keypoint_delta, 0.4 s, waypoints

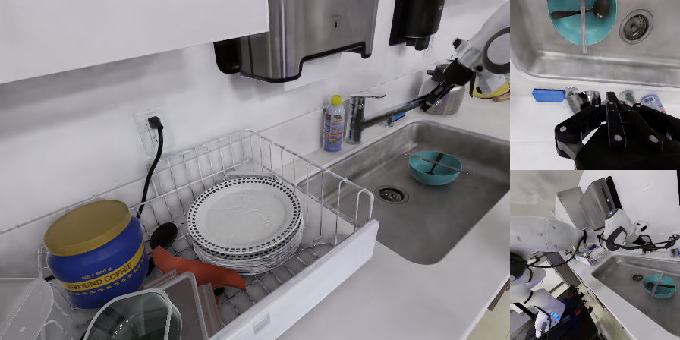R 535 374 900, -33 87 36, -75 -1 -66, 1. Camera 519, -5 54 84, 100 9 0

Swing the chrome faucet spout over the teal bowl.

R502497504497499498504500504
